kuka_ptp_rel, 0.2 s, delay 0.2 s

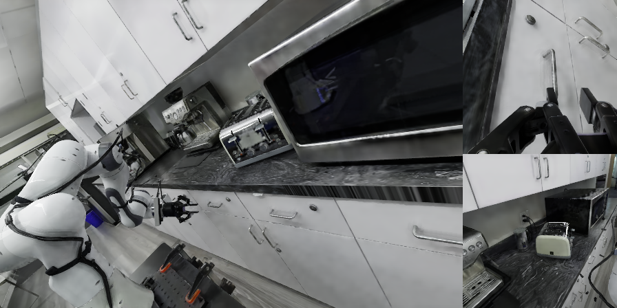R joints 46 67 21 -89 -72 84 40, 413 339 -102, 53 -77 -35, -59 -4 -81, 28. Camera 130 -686 371, 50 81 -32, 62 -58 -53

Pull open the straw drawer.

PTP_REL {A1 -1.01, A2 0.11, A3 -1.00, A4 -0.68, A5 -0.92, A6 1.49, A7 0.01}
GRIP(28.3)
